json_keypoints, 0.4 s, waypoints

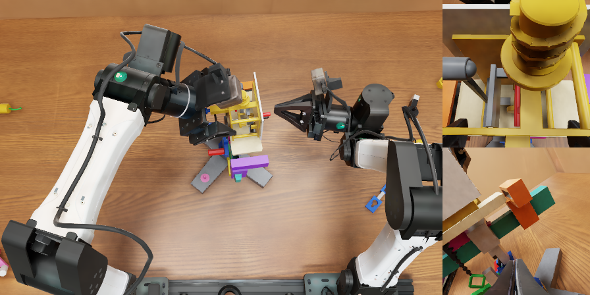R 368 -100 179, 17 99 -1, 84 -15 -52, 2. L 320 18 269, 7 -76 -65, -100 -10 0, 76. Camera 21 36 913, 34 -1 -94, -2 -100 0
{"right": {"points": [348.0, -218.8, 179.9, 358.5, -98.8, 184.5, 377.2, -102.1, 172.9]}, "left": {"points": [311.5, 108.2, 347.6, 272.2, 13.0, 269.6, 367.6, 22.2, 269.2]}}

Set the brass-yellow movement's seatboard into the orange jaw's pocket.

{"right": {"points": [348.2, -218.8, 179.9, 358.5, -98.8, 184.5, 377.4, -102.1, 172.7]}, "left": {"points": [323.0, 109.9, 346.0, 303.7, 16.9, 267.7, 358.1, 22.1, 267.1]}}
